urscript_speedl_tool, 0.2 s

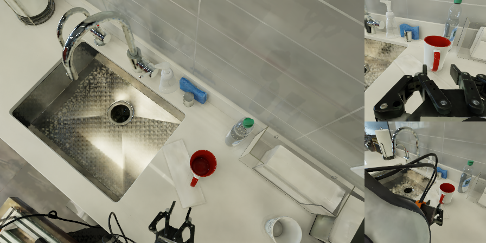R -4 821 -42, 35 31 89, 94 -7 -34, 48. Camera 940, 0 96 27, 100 0 0

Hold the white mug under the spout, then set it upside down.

speedl(in_tool([-0.009, 0.002, -0.003, -0.35, 0.40, 0.41]), a=5)
rq_move(114)
